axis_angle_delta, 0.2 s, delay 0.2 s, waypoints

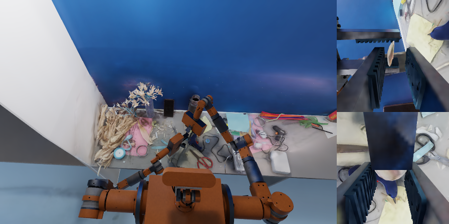R 473 -62 149, -17 16 -97, 70 71 -1, 26. L 454 -40 148, 69 -68 -24, -17 17 -97, 19. Camera -91 47 1273, 55 3 -84, 5 -100 -1

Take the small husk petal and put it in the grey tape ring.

right position: 0.1 0.0 0.0; rotation: 0.30 0.95 0.10 0.4; gripper: 4.1
left position: 0.0 -0.1 0.1; rotation: -0.65 0.18 0.73 0.9; gripper: 0.0
